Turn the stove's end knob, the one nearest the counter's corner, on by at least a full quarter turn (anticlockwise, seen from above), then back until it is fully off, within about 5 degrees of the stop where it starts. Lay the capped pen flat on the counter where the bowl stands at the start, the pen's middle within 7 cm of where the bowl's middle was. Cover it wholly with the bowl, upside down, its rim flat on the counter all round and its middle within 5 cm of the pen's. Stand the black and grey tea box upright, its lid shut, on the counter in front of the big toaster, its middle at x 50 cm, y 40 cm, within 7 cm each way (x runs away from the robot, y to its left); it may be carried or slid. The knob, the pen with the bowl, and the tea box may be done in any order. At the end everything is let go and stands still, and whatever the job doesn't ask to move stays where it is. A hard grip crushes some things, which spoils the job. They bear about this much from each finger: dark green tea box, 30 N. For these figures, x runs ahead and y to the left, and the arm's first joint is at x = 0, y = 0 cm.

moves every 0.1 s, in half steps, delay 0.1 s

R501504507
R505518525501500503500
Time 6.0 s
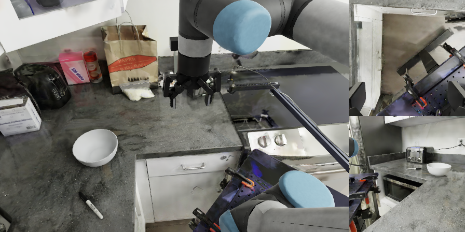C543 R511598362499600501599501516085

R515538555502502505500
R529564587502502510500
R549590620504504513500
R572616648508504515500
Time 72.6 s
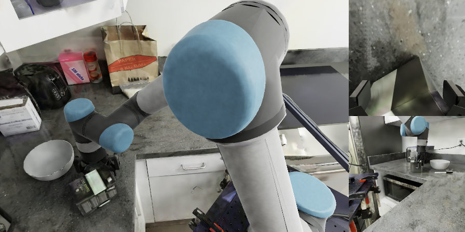C543 R436671354501600494600500508075

R475506456
R475506456
R475506456
R480506465
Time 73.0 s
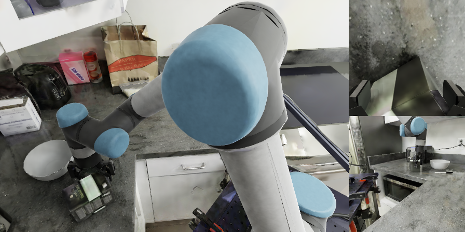C543 R433671349500600494600500508075

R480508465
R481508463
R480508460498502499500
R479508458
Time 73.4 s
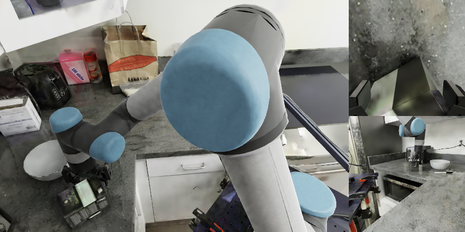C543 R431671345500600494600500508075

R477508457
R477508457
R477508457
R476508454
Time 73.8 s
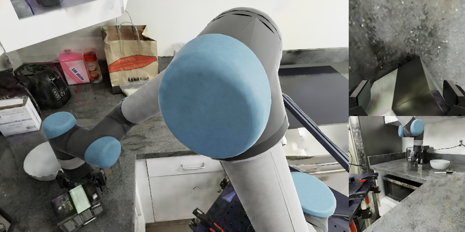C543 R428671339500600493600501507075

R483508464
R483508464
R481508463
R480508460
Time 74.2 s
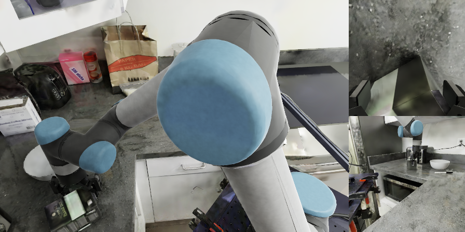C543 R426671335500600493600501507075

R479508458
R477506457
R478506455499502497500
R476508454
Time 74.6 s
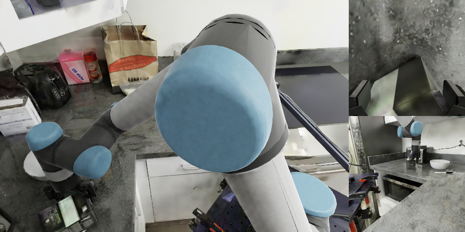C543 R423671330500600493600501507075

R476508454
R481508463
R489506487
R495504509
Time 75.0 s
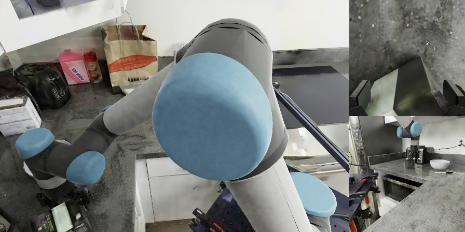C543 R420671325500600493600500506075

R501504525
R502470526
R502436523
R501404516
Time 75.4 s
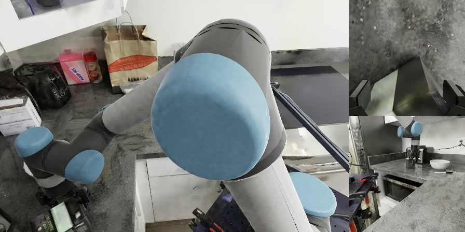C543 R420670326501600493600500506075

R501380512
R500402509
R499430506
R500458504
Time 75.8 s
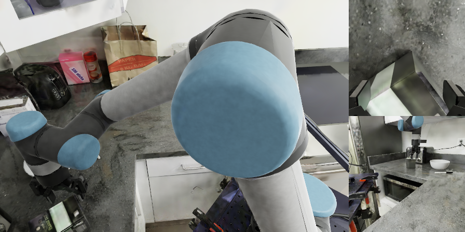C543 R420659328501600493600499506075

R500478504
R498488504
R498494504
R498496504
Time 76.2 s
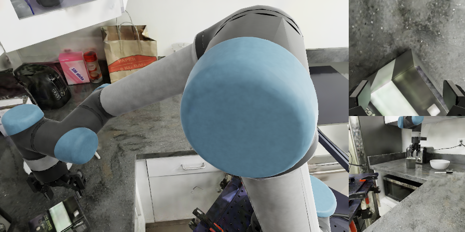C543 R420655328501600493600499506075

hold
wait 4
R494502504502498501500
R478500511503490499500
R453498525505478498500
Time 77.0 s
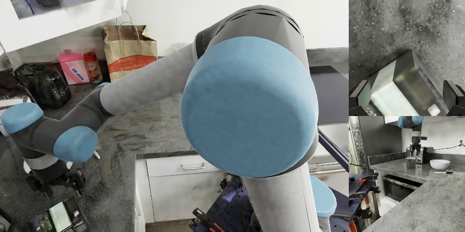C543 R420654328501600493600500506075

R425498540508462497500
R398500553512448495500
R375502564514434494500
R360504572515424492500
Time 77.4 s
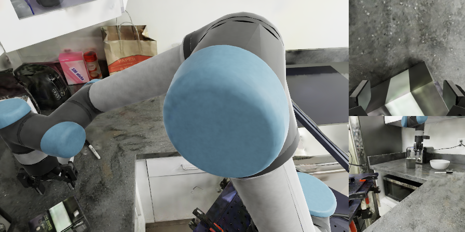C543 R413653332501600496599499517075

R351506576517418489500
R351510576516414486500
R355514572515412483500
R368518565515414483500
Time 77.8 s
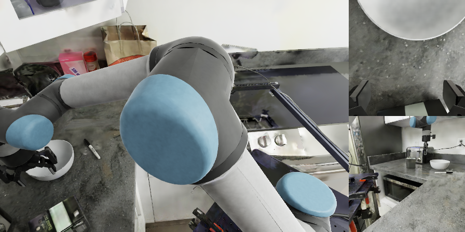C543 R396652341504600504588494546075

R383522557514420482500
R402522546511430483500
R423522537508442484500
R444520525506456488500
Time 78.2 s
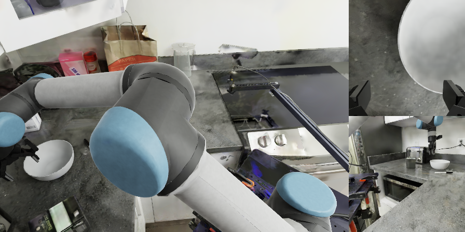C543 R379653351508599513564484575075

R466518514505472491500
R481518506503484495500
R491516500500492496500
R496516495
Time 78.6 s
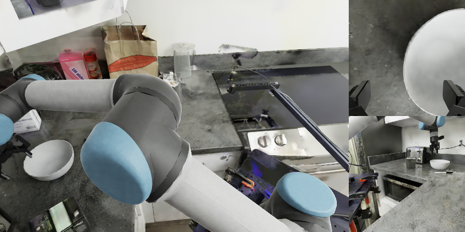C543 R374654353510598517552480583075

R498514495
R500514496
R501512494
R500510496
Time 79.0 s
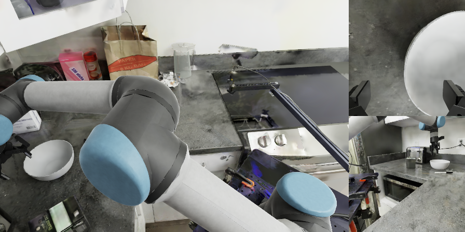C543 R373655353510598517551480583075

R500506496
hold
hold
hold
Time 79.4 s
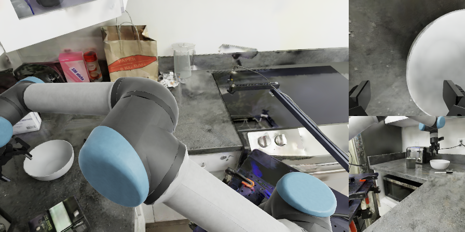C543 R373656353511598517551480584075

hold
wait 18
R503512504500500500467
R504524506500500500467
R504536506500500500467
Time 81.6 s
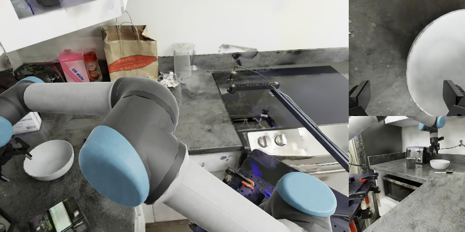C543 R373656353511598517551480584075

R504544509
R504550509500498500482
R507556508
R507556508
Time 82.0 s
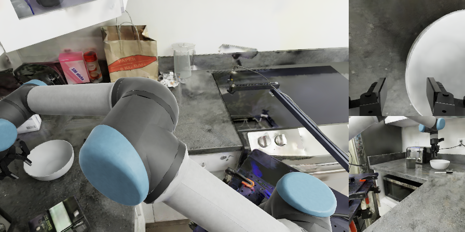C543 R374659354510598517551480584042

R507560508
R507560508
R506552505
R505544503
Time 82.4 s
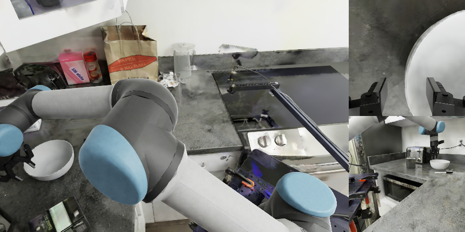C543 R374664355509598517551481584041

R504534502
R504528500
R504522500499500497460
R504520500499500497460
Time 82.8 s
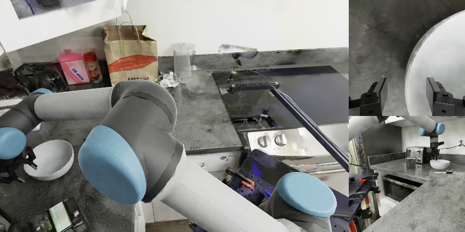C543 R374667355509598517551481584041

R504518500499500497460
R503518499
R503516499501500498474
R503512499501500498490
